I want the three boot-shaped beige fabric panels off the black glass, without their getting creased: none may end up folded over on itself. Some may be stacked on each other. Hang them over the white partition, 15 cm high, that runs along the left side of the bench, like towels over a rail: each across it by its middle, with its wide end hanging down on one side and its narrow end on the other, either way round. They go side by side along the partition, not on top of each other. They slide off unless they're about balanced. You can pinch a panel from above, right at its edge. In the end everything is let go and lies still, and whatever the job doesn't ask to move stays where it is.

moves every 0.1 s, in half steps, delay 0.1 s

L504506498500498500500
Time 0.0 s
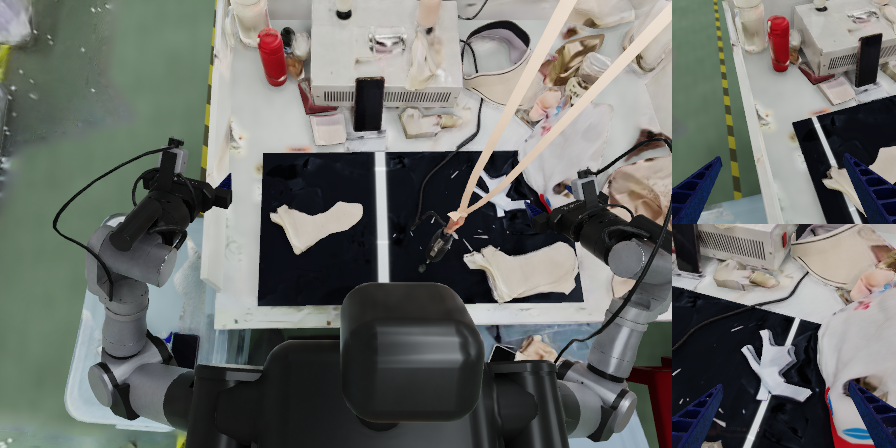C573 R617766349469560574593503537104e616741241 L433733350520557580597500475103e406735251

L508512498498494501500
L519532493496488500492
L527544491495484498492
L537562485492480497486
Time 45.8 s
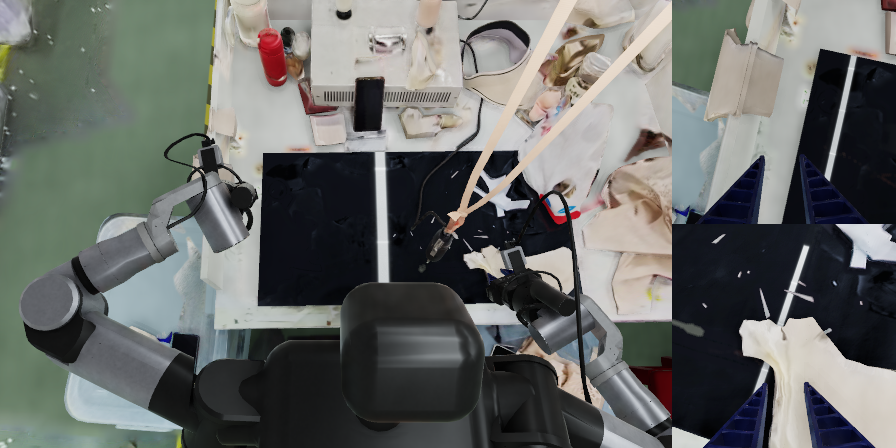C573 R594798311480581555594500533032e630714217 L441755343488588546597500526031e399686273

L504496503
L504496503
L504498503
hold
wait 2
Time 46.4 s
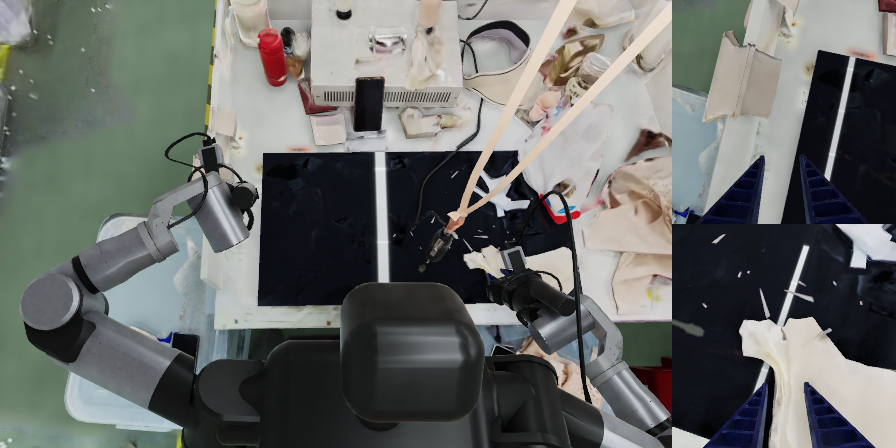C573 R594798311480581555594500533032e629714217 L442755343488588546597500526031e399686273

hold
R499504498500502500495
R499510498500502500495
R498512496500502500500
R502512499499502498504
R500512500500502500505
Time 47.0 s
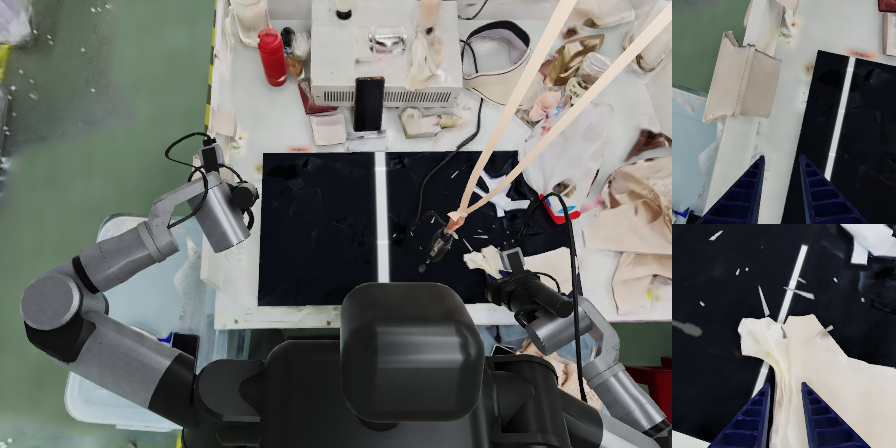C573 R594800310481581556595500532028e629716217 L442755344488588546597500526031e399686273

R500510500
R501512497
R502512499
R500512500
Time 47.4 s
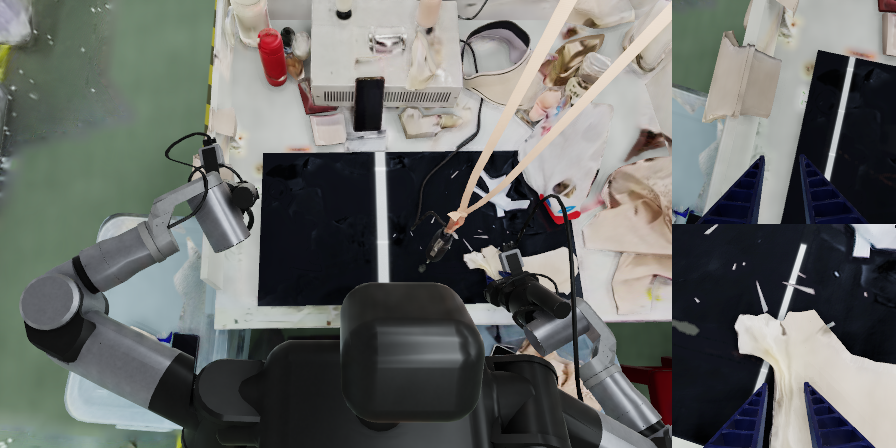C573 R594802310482581556595500531032e628718216 L442755344488588546597500526031e399686273

R500512500
R500512500
R500500500
R500500500
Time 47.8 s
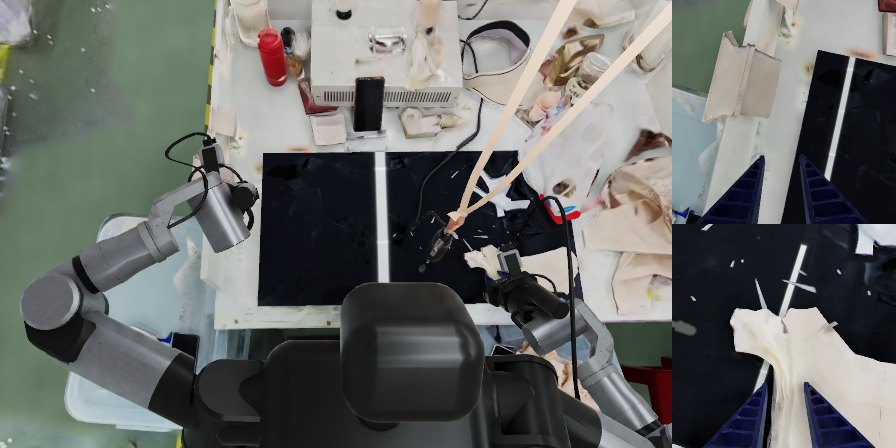C573 R594804311482581556595500531032e627719216 L442755344488588546597500526031e399686273

hold
hold
R501502497500500500468
R501502497500500500468
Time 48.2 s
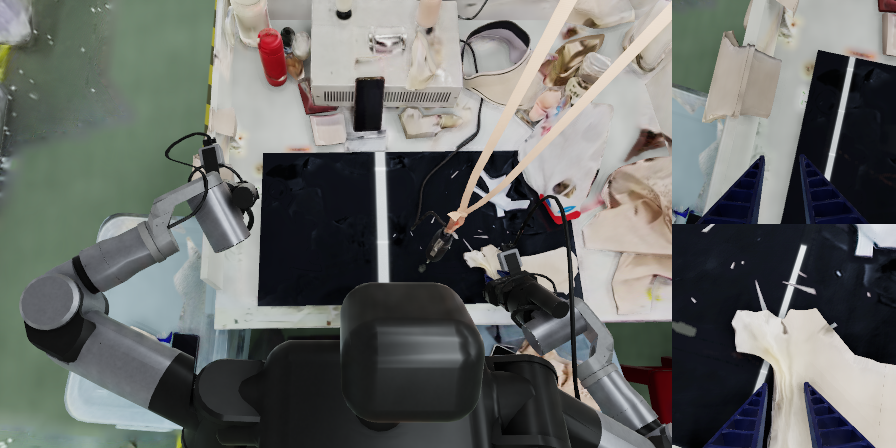C573 R594803311482581556595500531019e627719217 L442755344488588546597500526031e399686273

R501502497500500500482
R500502500500500500492
R500502500500500500492
R500500500500500500492
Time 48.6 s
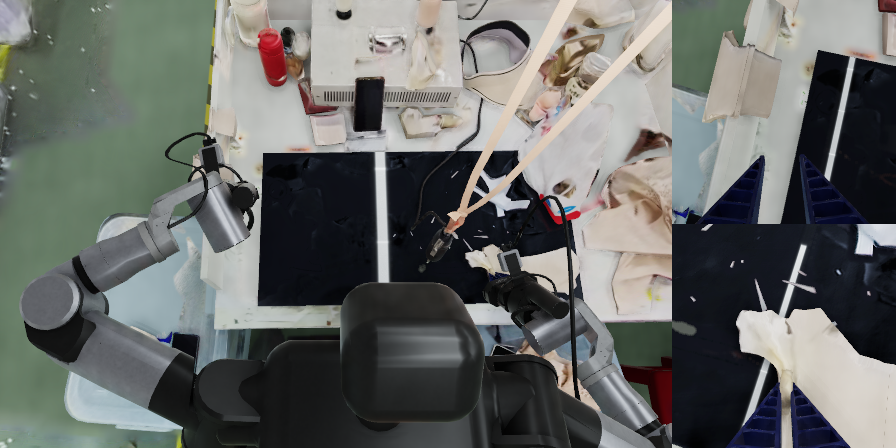C573 R594804311482581556595500531009e627718216 L442755344488588546597500526031e399686273

R500482500499500503492
R500466500501500506492
R492434497502506512492
R482414491498514519492
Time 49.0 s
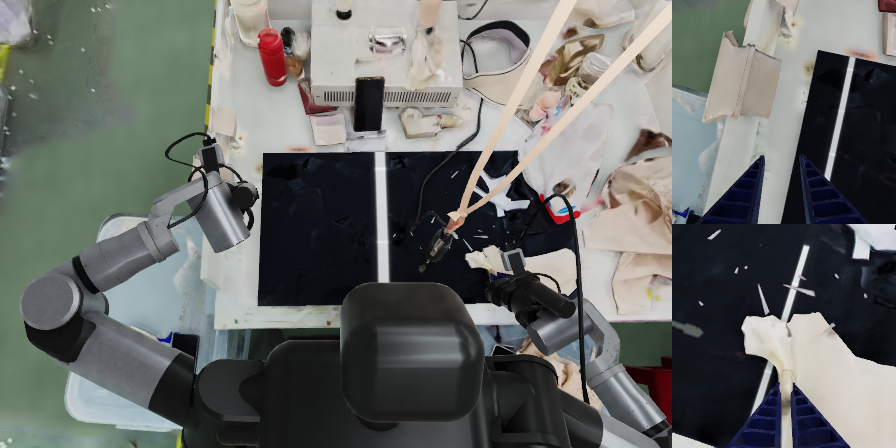C573 R594799310479580556595504530009e629714216 L442755344488588546597500526031e399686273

R478404489499512521492
R481406485501510520492
R481410481500508522492
R480414474502506526492
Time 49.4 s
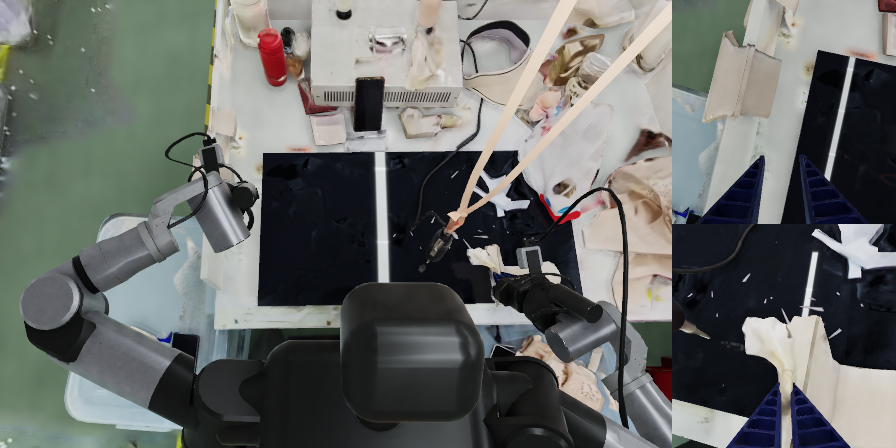C573 R589781307471577557596521520009e630702210 L442755344488588546597500526031e399686273

R479424468503506528492
R475432461502506530492
R466442457501504533492
R459452451500502536492
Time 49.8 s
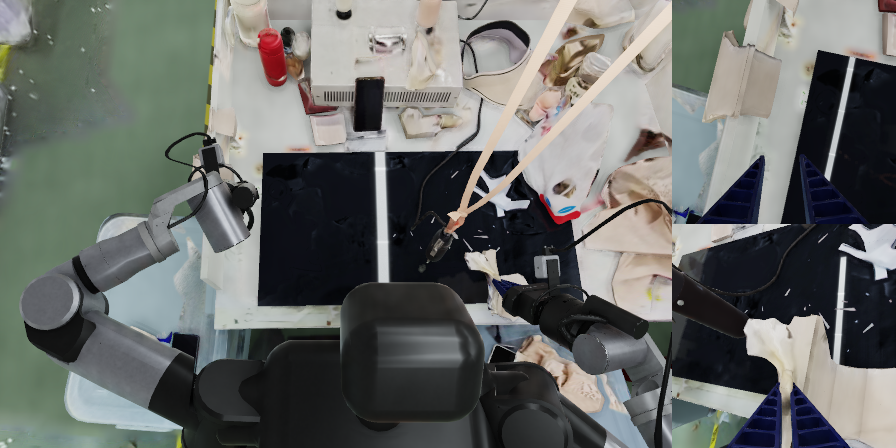C573 R583765299457568559589542517009e625694199 L442755344488588546597500526031e399686273

R476472472501502520492
R497492495
hold
hold
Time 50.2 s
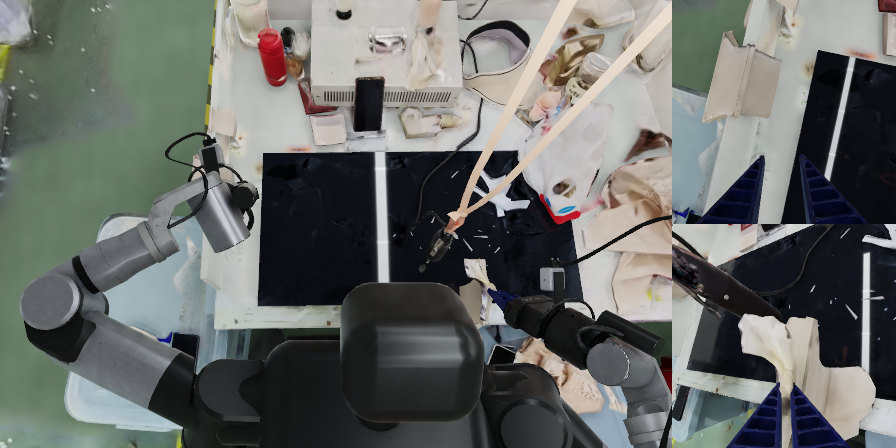C573 R579761294449562560584552516009e618695191 L442755344488588546597500526031e399686273

hold
hold
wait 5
R496498497499498503492
R492496493501498506492
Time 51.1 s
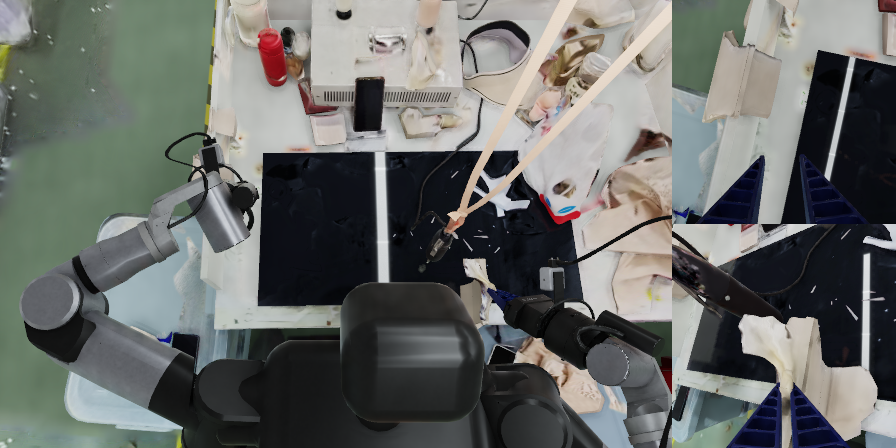C573 R579760294449562559583553517009e618696191 L442755344488588546597500526031e399686273

R482494487499498512492
R470494482498496517492
R451496476500494522492
R439500473500492527492
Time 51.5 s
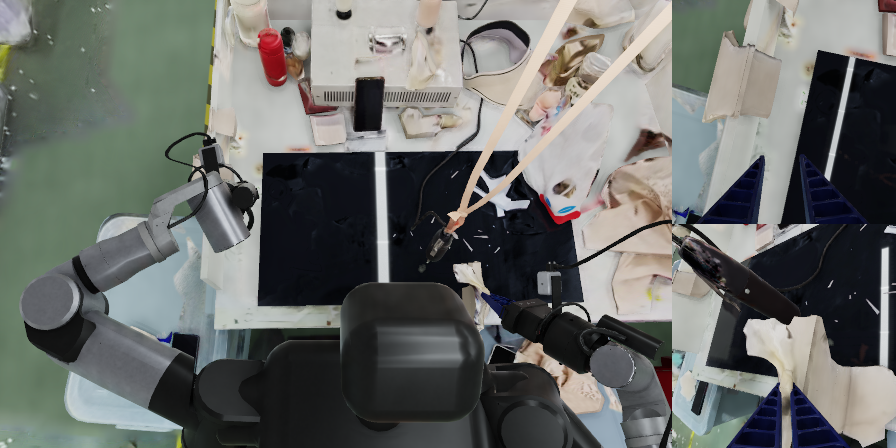C573 R574759291442557558578560519009e616699190 L442755344488588546597500526031e399686273

R425506476497490529492
R419512483499490528492
R414514490499490525492
R414516495498492521492
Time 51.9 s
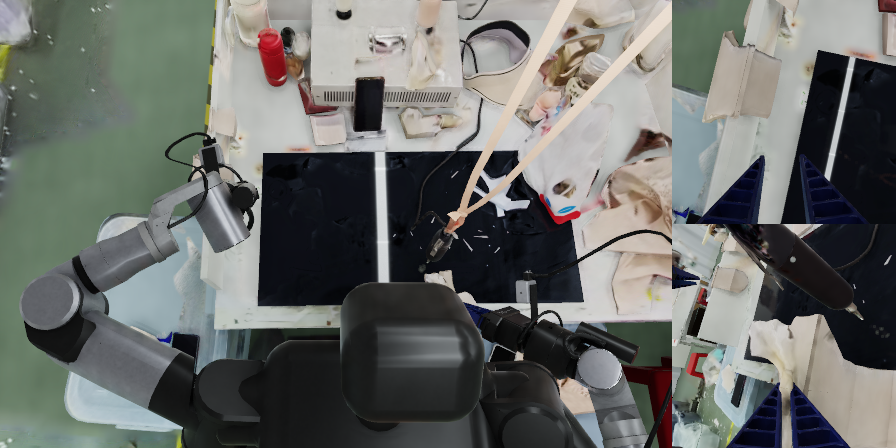C573 R558760287428545554563574523009e613707189 L442755344488588546597500526031e399686273

R414516499498494519492
R414518499498494517492e504542525
R413522498498494517492e499546525
R416528494499494516492
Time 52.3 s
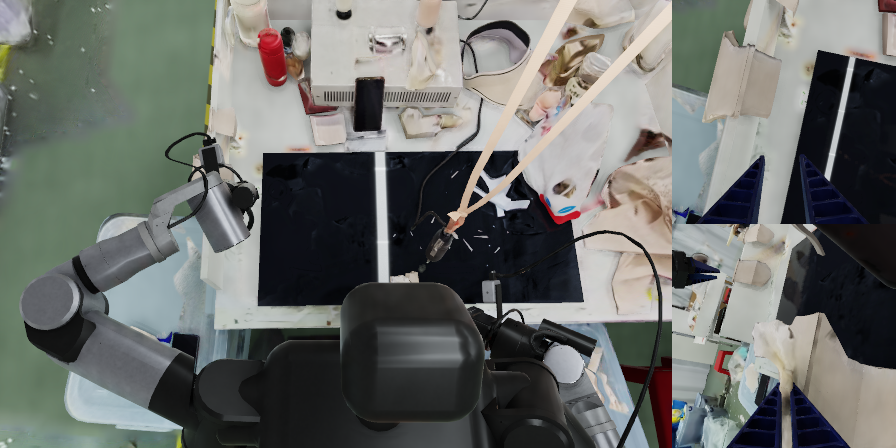C573 R541765287421536550553581525009e613717193 L442755344488588546597500526031e399686273

R420534494498496517492
R422538493497496515492
R424542492497496513492
R427546493498496510492
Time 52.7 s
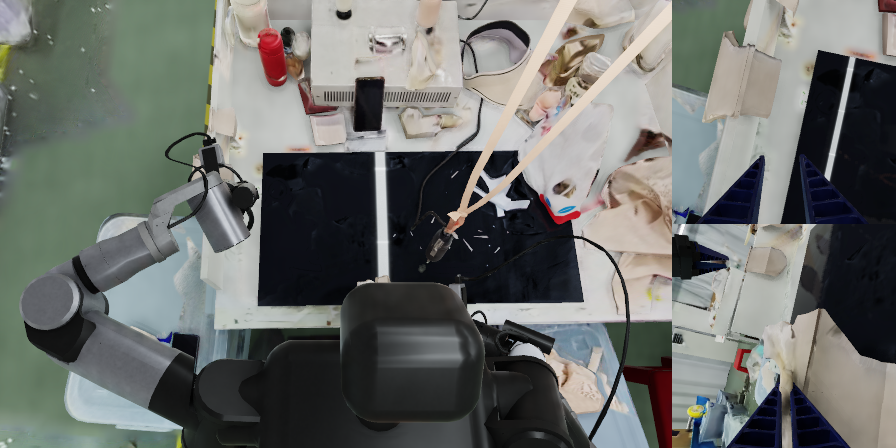C573 R525772286416528547543587525009e608728197 L442755344488588546597500526031e399686273

R428550499498494505492
R428550504500492500492
R430546516502490495492
R431546524502488490492
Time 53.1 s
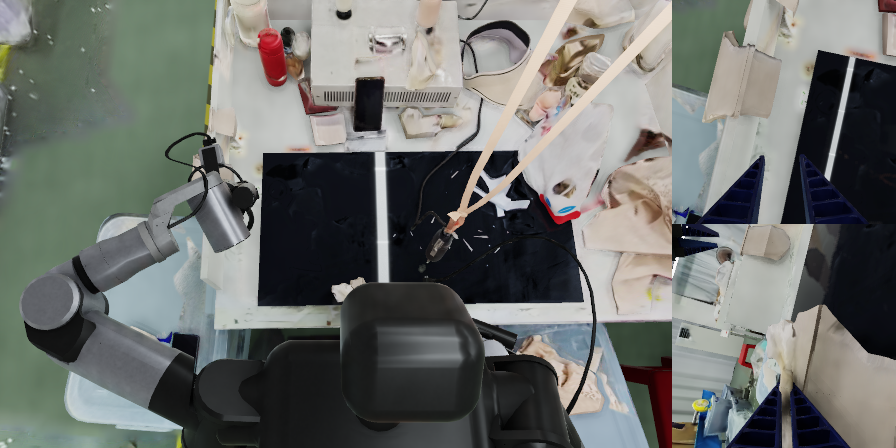C573 R509783287414527543541587527009e600741205 L442755344488588546597500526031e399686273

R435542536503486485492
R438538541505486479492
R441532551508488476492
R443528556508488476492
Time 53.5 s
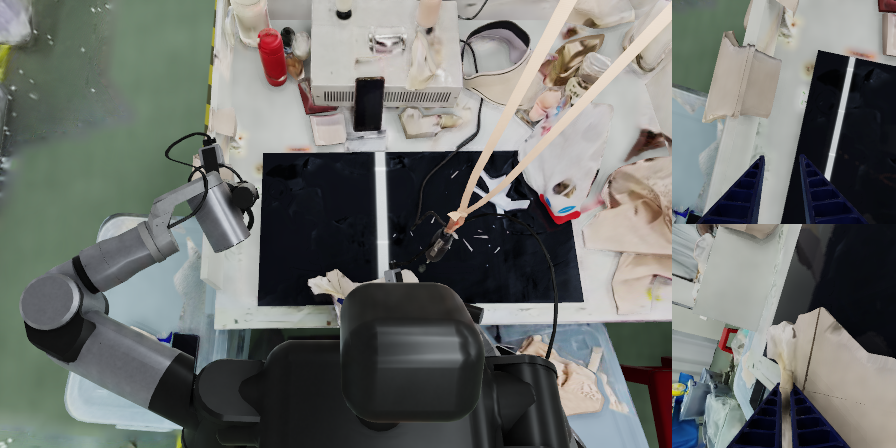C573 R497792296416539537552579534009e592751219 L442755344488588546597500526031e399686273

R449522562508490476492
R453520567509492473492
R456516568510494475492
R458512567508494476492e469510601
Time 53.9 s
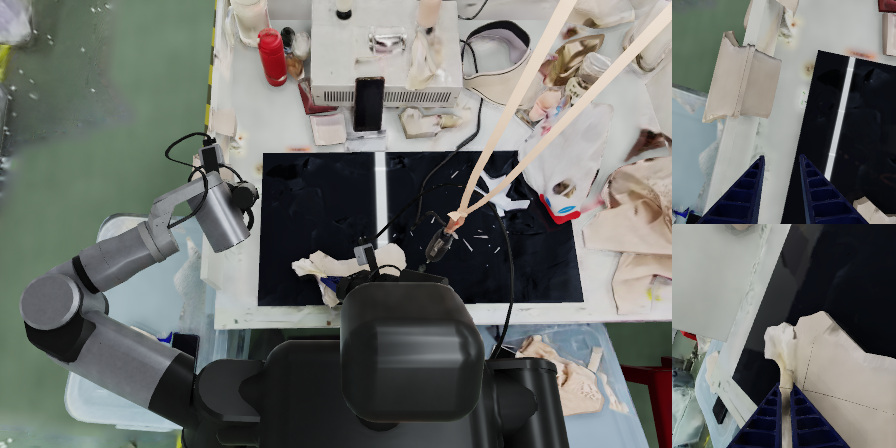C573 R488796308422551536562567540009e582757232 L442755344488588546597500526031e399686273

R466512556507494478492e488500599
R472510546508494480492
R482510527503496487492
R486504516502496495492e508492546
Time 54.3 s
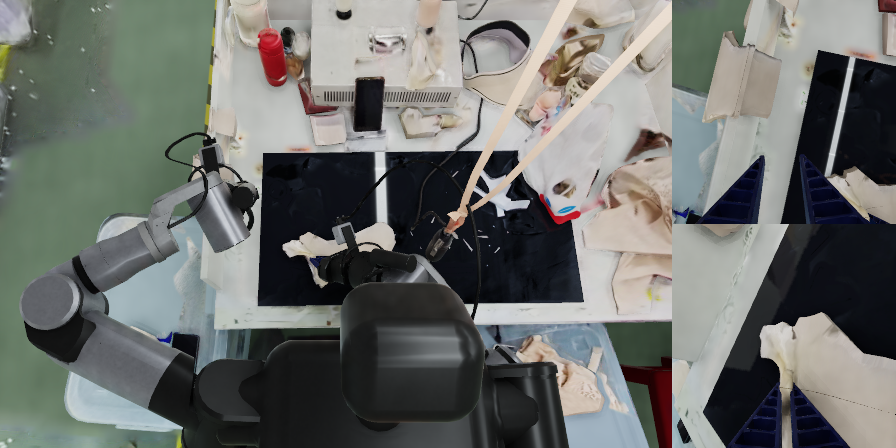C573 R482798320429560537570556545009e577758248 L442755344488588546597500526031e399686273

R497506506e517492532
R500504500
R500504496
hold
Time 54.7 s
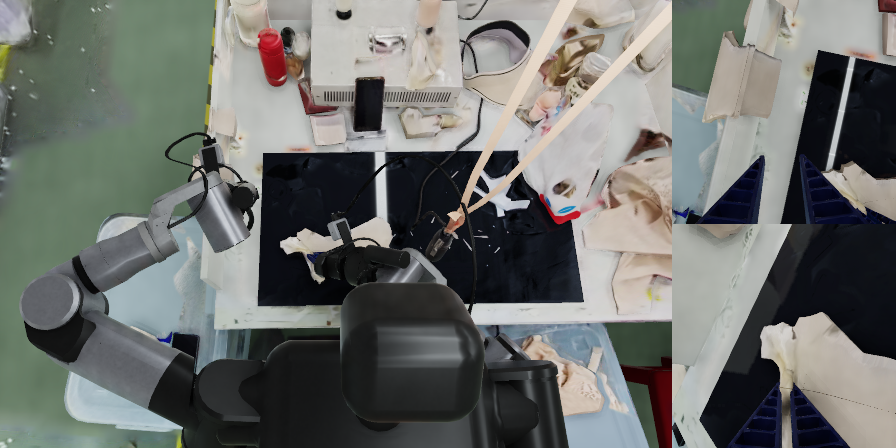C573 R481798321429561536570554546009e578757253 L442755344488588546597500526031e399686273

hold
hold
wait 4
R500500500500500500520
R500500500500500500520
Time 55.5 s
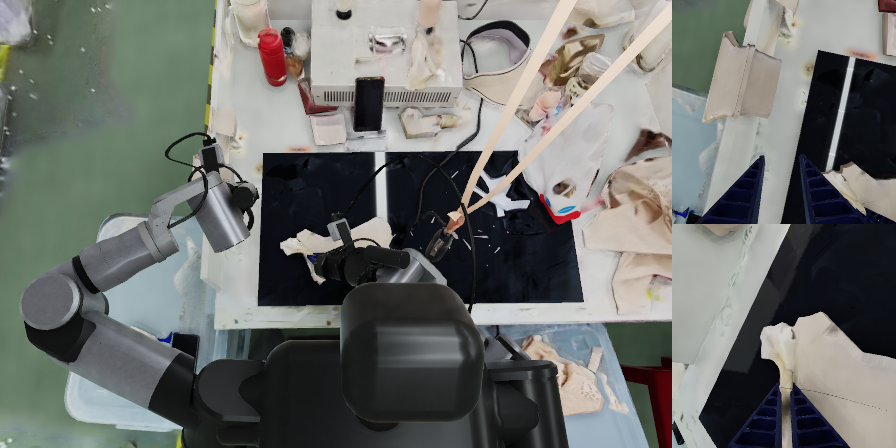C573 R481799321429561536570554546010e578757253 L442755344488588546597500526031e399686273

R500500500500500500515
hold
hold
hold
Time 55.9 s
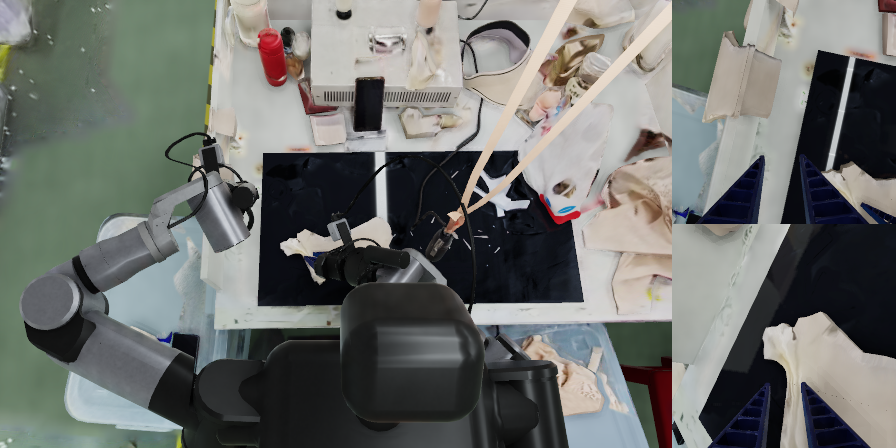C573 R481799321429561536570554546027e578757253 L442755344488588546597500526031e399686273

hold
R500500500500500500505
R500500500500500500505
hold
hold
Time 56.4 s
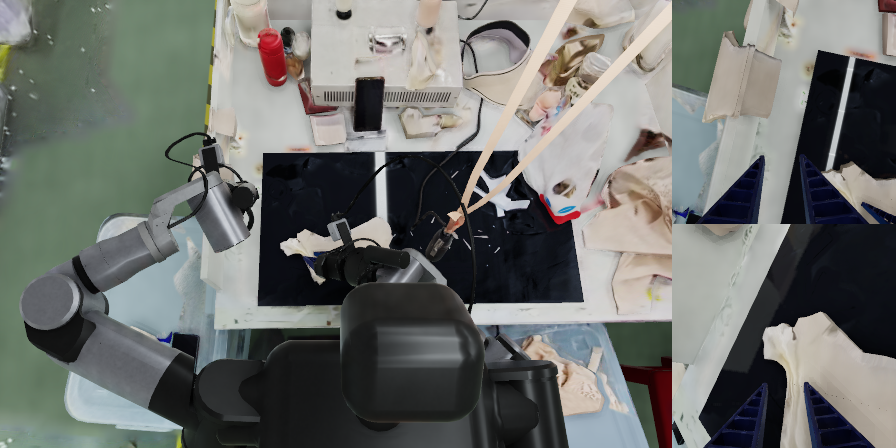C573 R481799321429561536570554546031e578757253 L442755344488588546597500526031e399686273

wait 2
R501492497
R503484492
R507466478499498503500
R512454467497496504500e542490508
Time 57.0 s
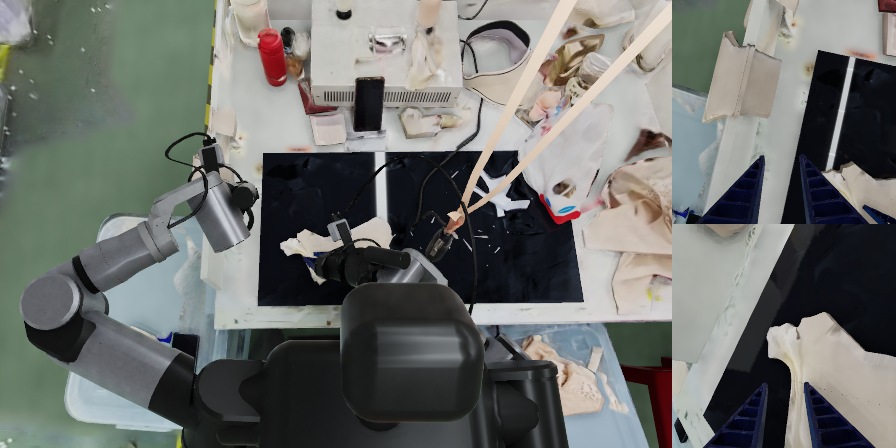C573 R481796319429561535570554546032e579757253 L442755344488588546597500526031e399686273

R520438456497496508500e555488501
R525430444498494510500
R534436435495496512500
R543442435494498514500
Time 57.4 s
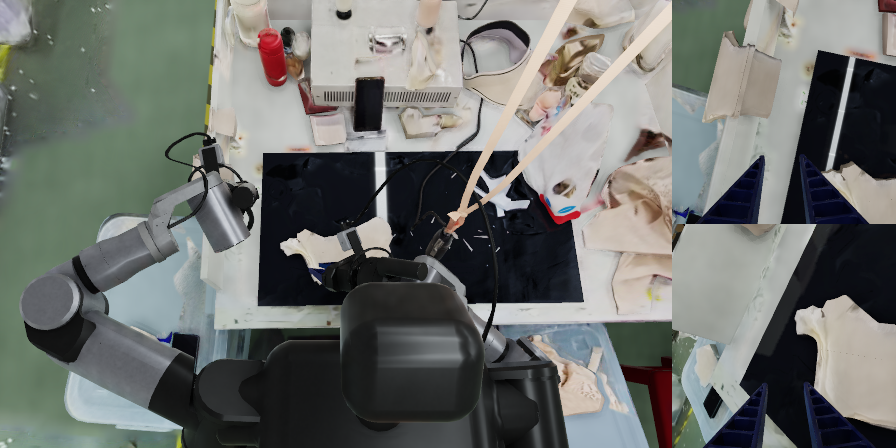C573 R486784309425558531565560547032e589755250 L442755344488588546597500526031e399686274

R550454431495500516500 L505504497
R555460431495502516500 L510510493500498500500
R561470430493504517500 L523524484500494500500
R565472435493506517500 L535536475500492500500
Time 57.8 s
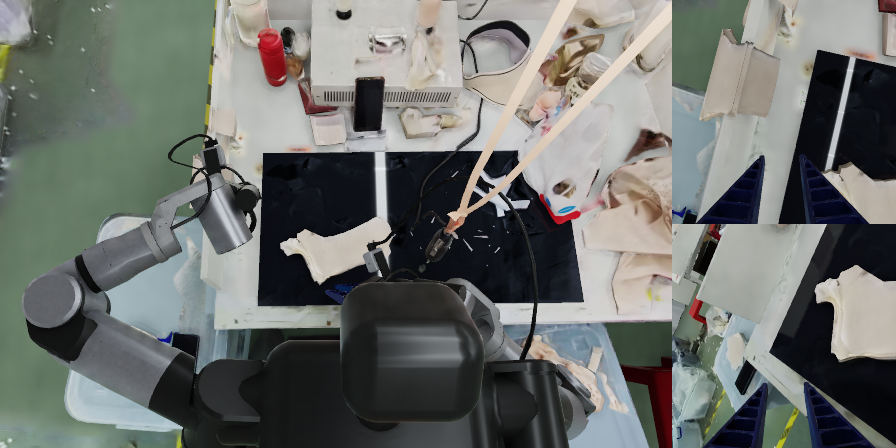C573 R498774293417548529556570544032e606747234 L444757343486587547596499529031e401688276

R573482440493506513500 L550550465497492499500
R575486445495506512500 L555560458496490500500
R584496454497508508500 L559568454496490500500
R590502460497508504500 L561568453496490500500
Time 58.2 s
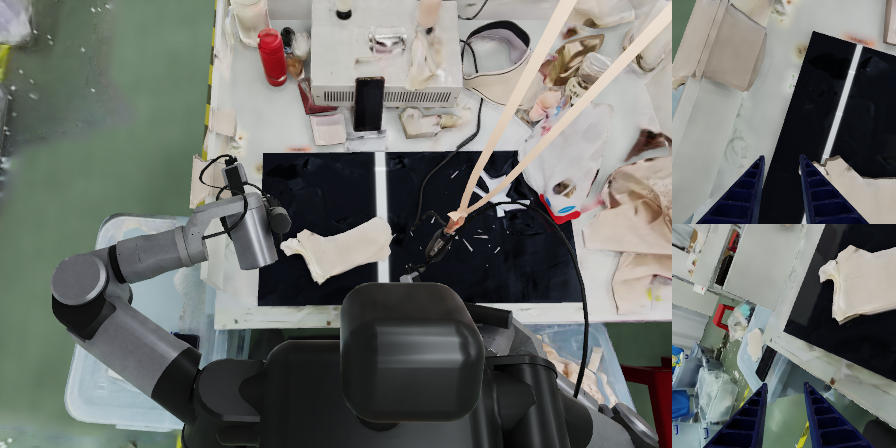C573 R514771281414541531551577539032e622728221 L455767336483587546593499536031e407697283

R594506472498506496500 L561568453496488500500
R597514484500504491500 L559568454496488500500
R598516499503502485500e512420467 L558570455496490500500
R601516509505502479500 L554570456496490500500
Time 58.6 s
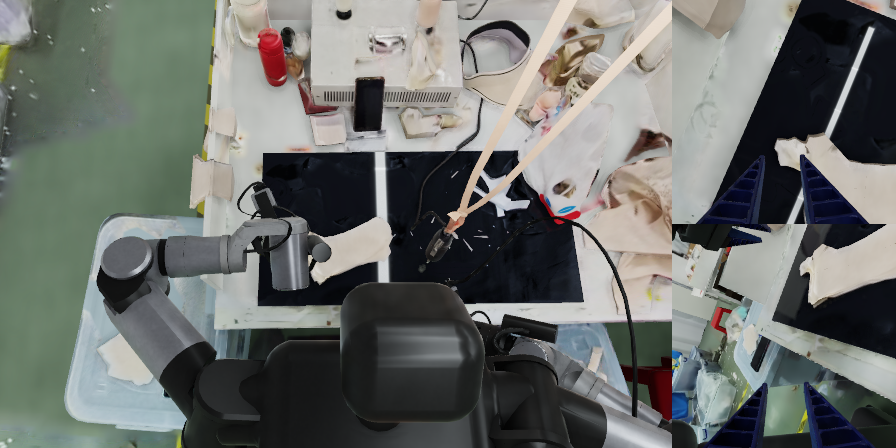C573 R530772277416543533554575539032e632707218 L467779329480588543590499543031e416708290

R600510518508500476500 L549570459496492500500e555536523
R598510524507500474500 L542572465496494500500e553526520
R595506527507500474500 L534556483
R593504528508502476500 L527548486
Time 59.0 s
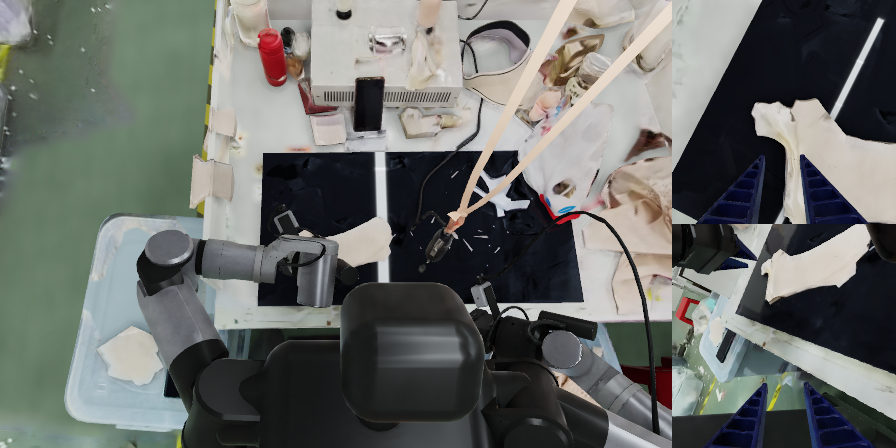C573 R553774282426557536567561542032e632694212 L478794322478589541588500548031e428717295

R582500528507502478500e492478480 L517534489
R569500525506502481500 L509528486e518498509
R548498518505502488500 L503514492e511484512
R530500509503502494500
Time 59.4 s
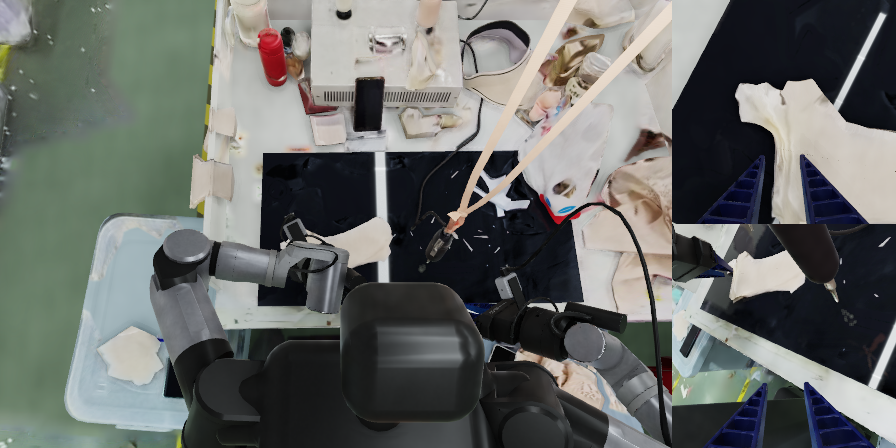C573 R566774287433564539574551544032e631690210 L480799320478589540587500549031e432719296

R513500504
R504500500
hold
hold
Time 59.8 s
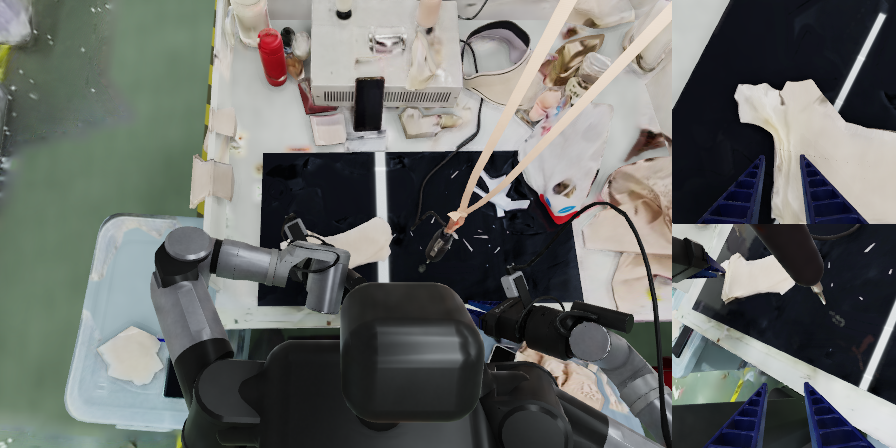C573 R568774287435564540575549544032e631690209 L480799320478589540588500548031e433718296

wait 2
L499504503
L499510503
L501512502500498500500
L501514497e509490509
L501514497e509488509
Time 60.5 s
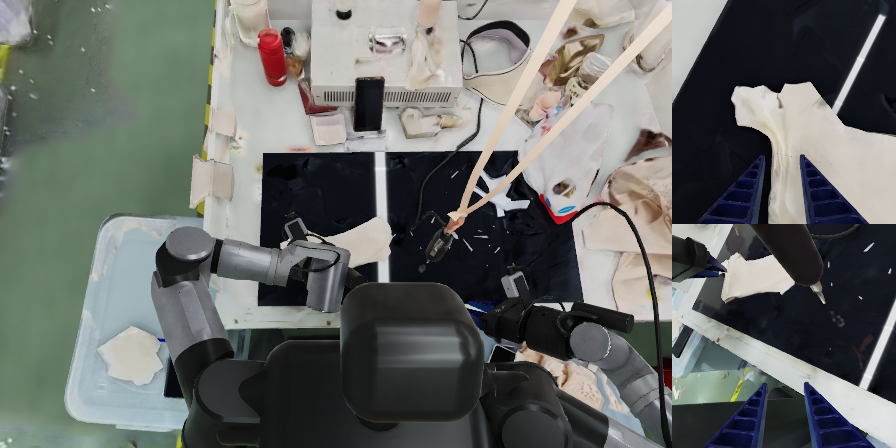C573 R568774287435564540575549544032e631690209 L481800320478589540587500549031e433718297

L499510503
L501510502
L502512499
L501514497
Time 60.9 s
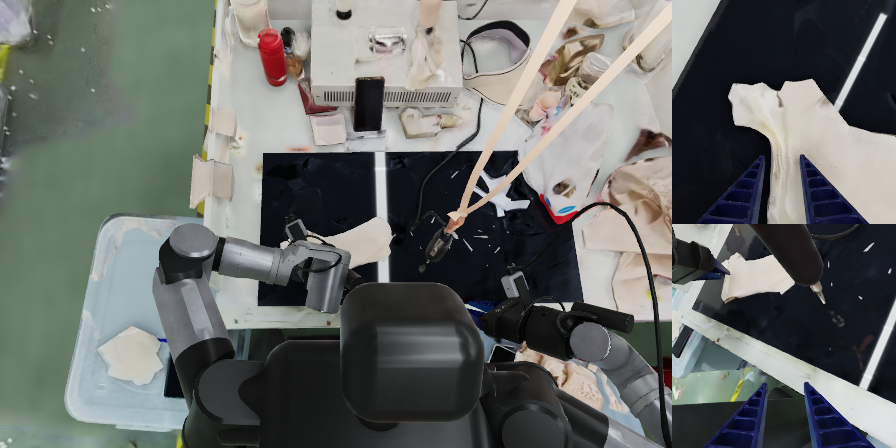C573 R568774287435564540575549544032e631690209 L480802321478589540587499549031e434716298

L500516496e507498505
L498516492e507496505
L500500500500500500500
L500500500
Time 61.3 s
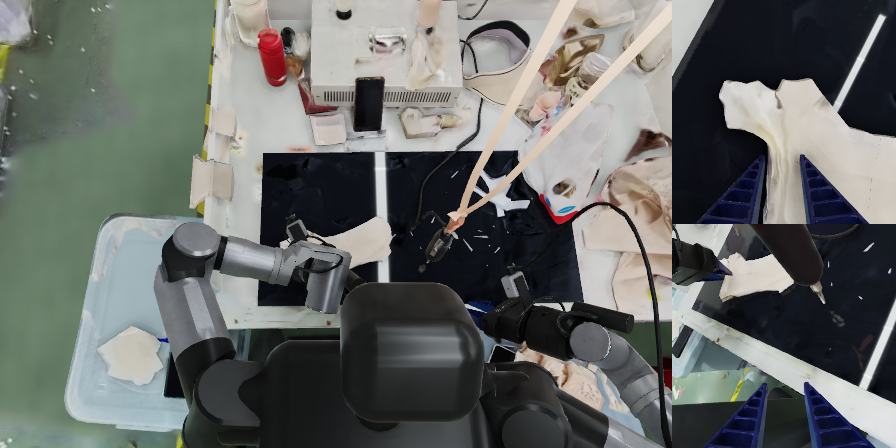C573 R568774287435564540575549544032e631690209 L481804321478589541587499549031e435716298

hold
hold
L500502500500500500469
L500502500500500500469
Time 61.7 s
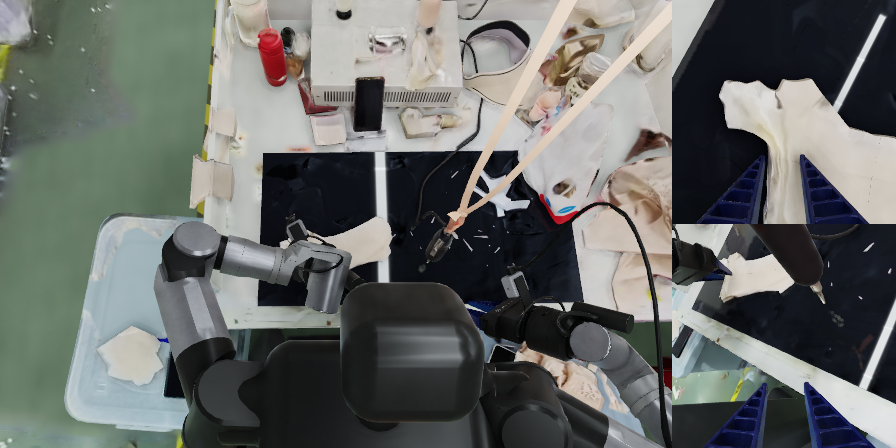C573 R568774287435564540575549544032e631690209 L481804321478589541587499549025e435716298

L498504496498500501482
L500504496500500500491
L501502497500500500492
L501502497500500500492
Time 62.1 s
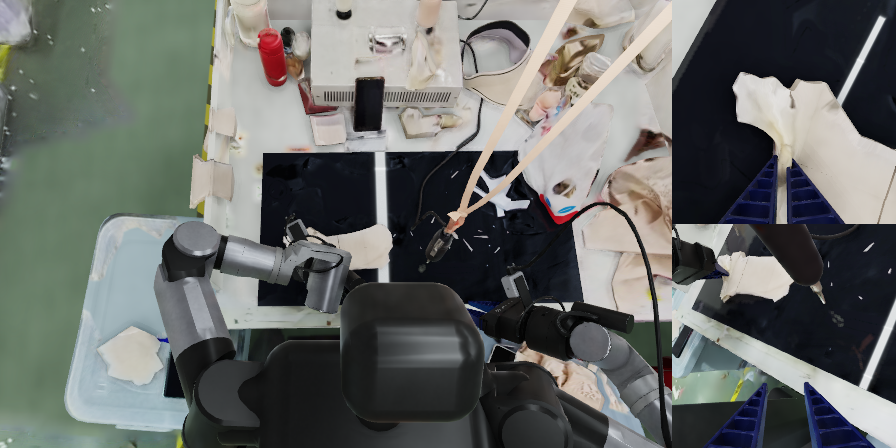C573 R568774287435564540575549544032e631690209 L481804322478588541587499549009e435715298

L503480496499504498492
L504456498501508497492
L503418505504512495492
L505396506504514495492
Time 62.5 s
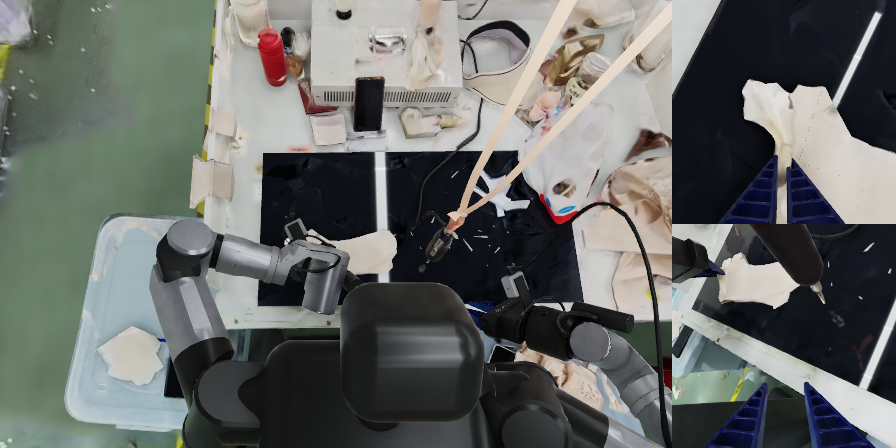C573 R568774287435564540575549544032e631690209 L481798320481589541589498546009e432712299

L503386510505516493492
L499386512505516493492
L492386515505516493492
L487386518507516492492
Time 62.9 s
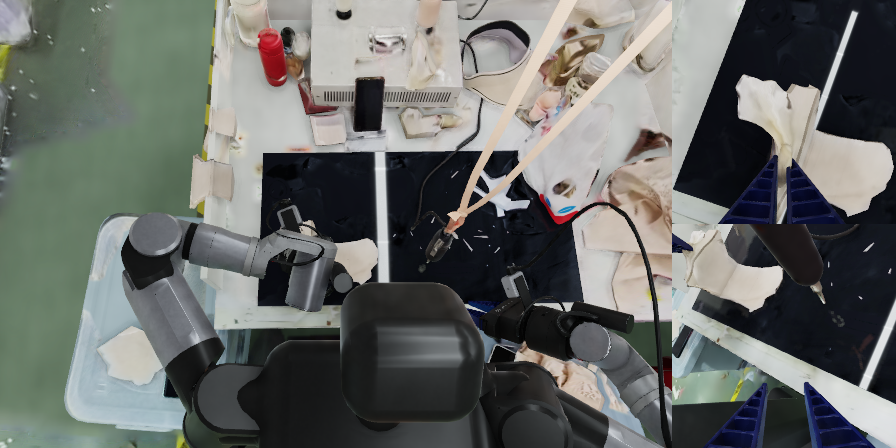C573 R568774287435564540575549544032e631690209 L480773321490589544594493535009e423696297

L477392521507508492492
L473400523506502495492
L466410526504500495492
L464418530504500495492
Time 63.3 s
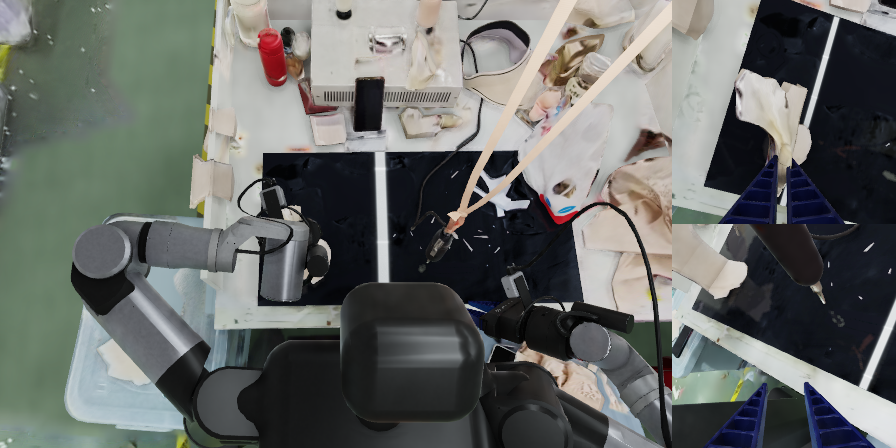C573 R568774287435564540575549544032e631690209 L474754325496589546595489530009e413683290

L475452522505498497492
L495482512
hold
L499496503
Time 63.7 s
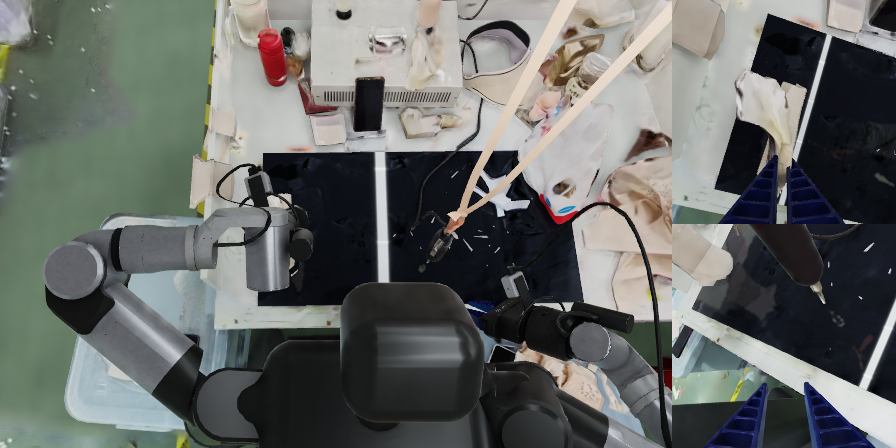C573 R568774287435564540575549544032e631690209 L471748327496588547594487531009e409678285

hold
hold
hold
hold
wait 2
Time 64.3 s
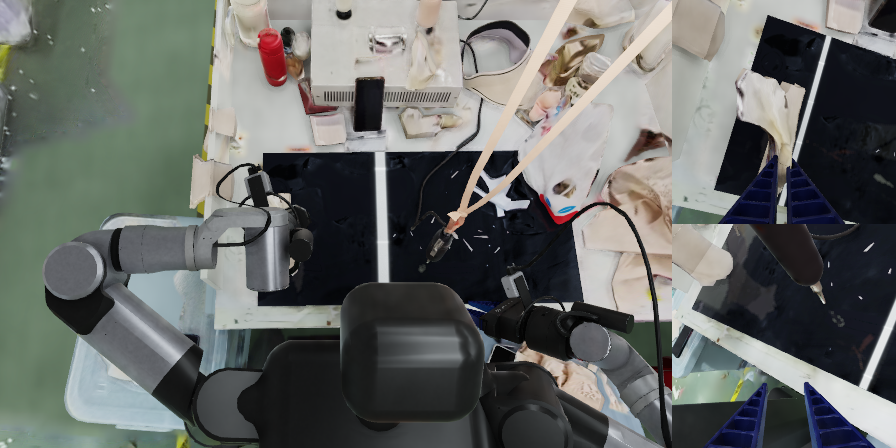C573 R568774287435564540575549544032e631690209 L471748327496588547594487531009e409678285

hold
L490500498
L482502496498500501492
L458506488497502506492
L438510480495502507492
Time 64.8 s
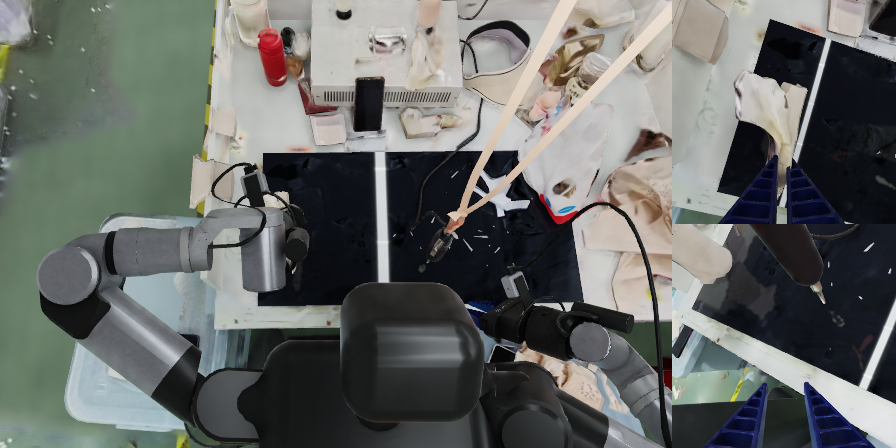C573 R568774287435564540575549544032e631690209 L468747327496588548595488530009e407677282

L419510474494500510492
L408510473492502511492
L406514474494502510492
L408516478496500509492
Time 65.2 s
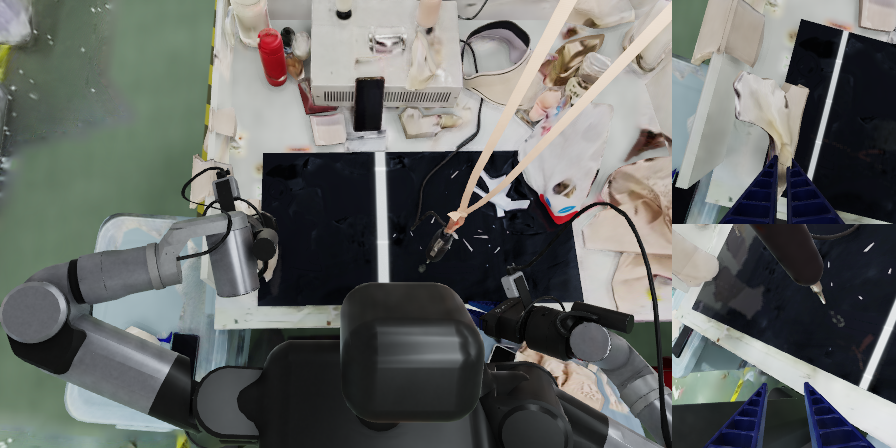C573 R568774287435564540575549544032e631690209 L449748323490588546596496528009e398673266

L413522480494500505492
L416524485
L417524491
L419524492
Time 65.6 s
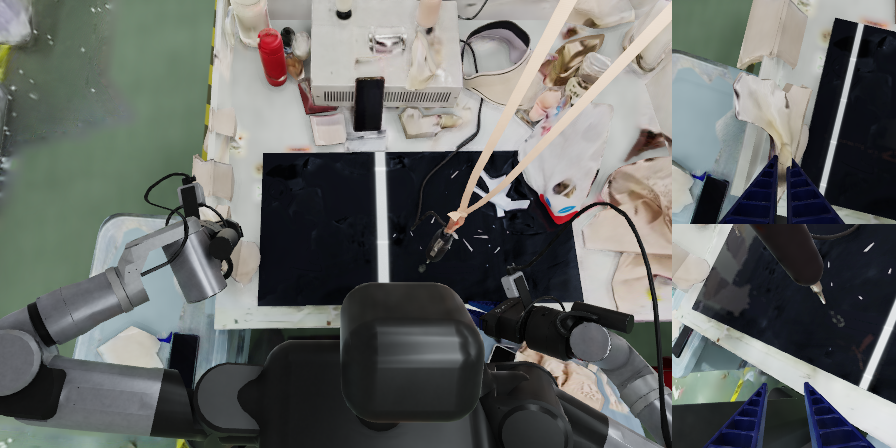C573 R568774287435564540575549544032e631690209 L432751321489589545596499527009e394668250

L424526492
L427526493496496497492
L431526493496496493492
L434526494498496492492
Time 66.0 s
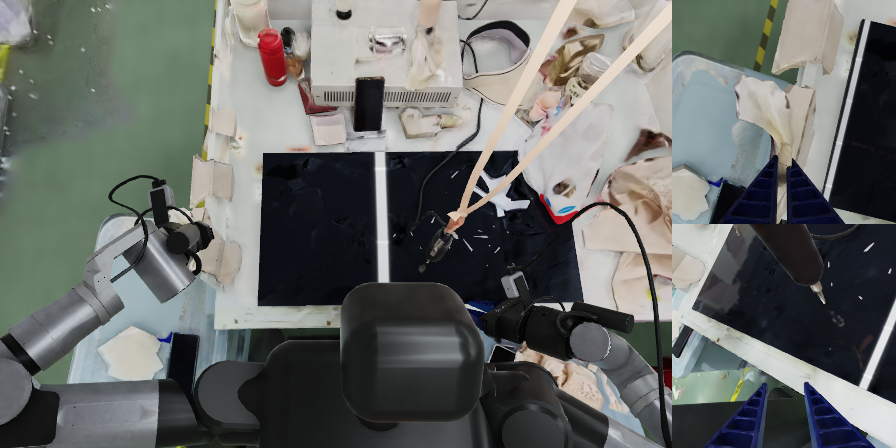C573 R568774287435564540575549544032e631690209 L420754321490589544596497527009e394665241

L440534493499498489492
L446540492498498488492e507486492
L454548490498496488492e505492504
L462552492497496486492
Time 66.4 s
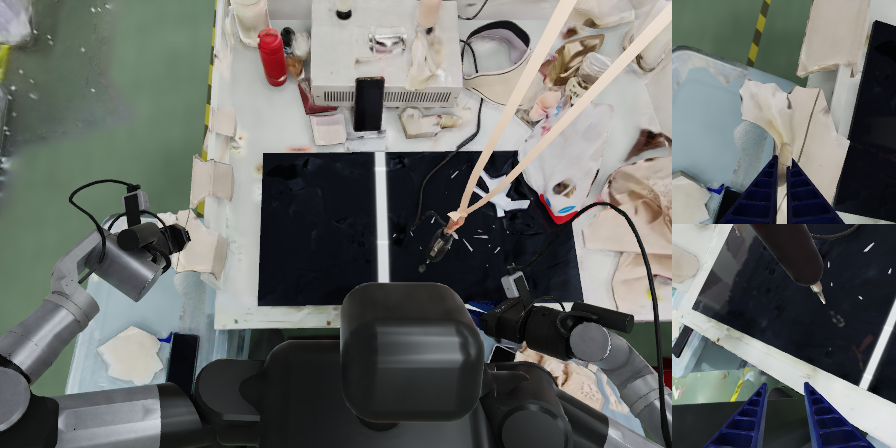C573 R568774287435564540575549544032e631690209 L410760321498589545596488527009e395663237

L475554490495498487492
L483554493497498486492
L495554494497498486492
L498554492498498488492
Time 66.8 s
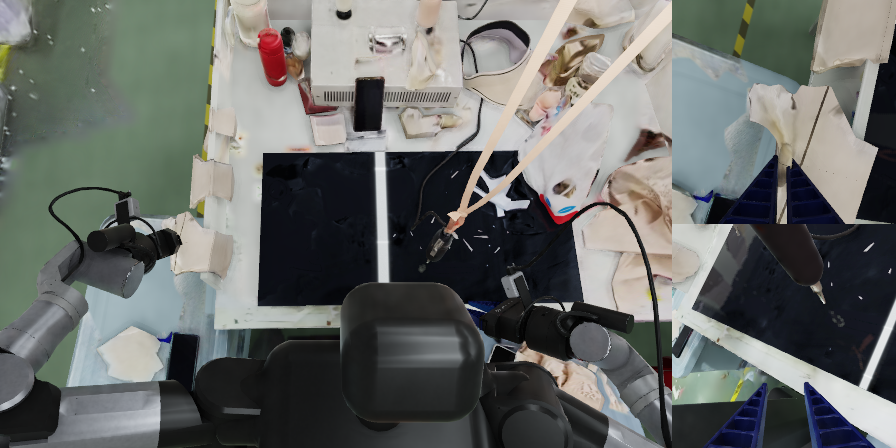C573 R568774287435564540575549544032e631690209 L407769321508589545594478528009e394665240

L505546493498498488492
L506542490497498490492
L505530493497500495492
L503522492
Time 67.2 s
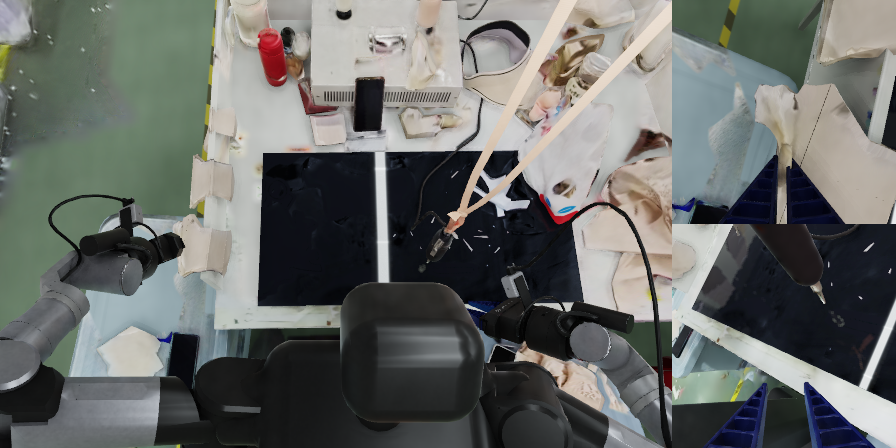C573 R568774287435564540575549544032e631690209 L408777321515588545591471528009e393669243

L499512494
L498510492
L498508492
L498508492
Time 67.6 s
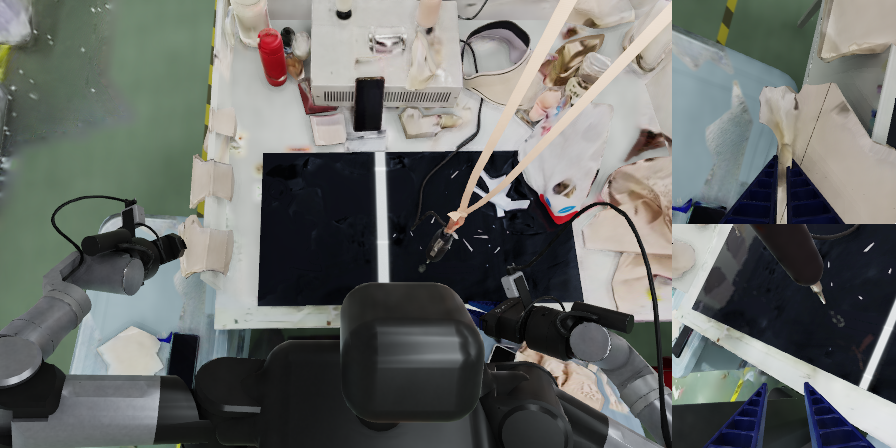C573 R568774287435564540575549544032e631690209 L409778321515588545591470528009e393669244

L498508492
L498508492
L500504496
hold
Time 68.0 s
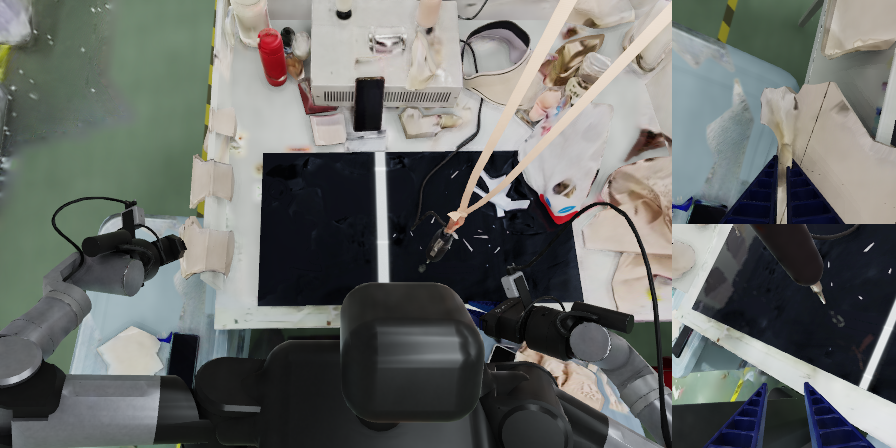C573 R568774287435564540575549544032e631690209 L409779320515588544591470528009e393669244

hold
hold
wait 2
L499500498499500498524
L499500498499500498524
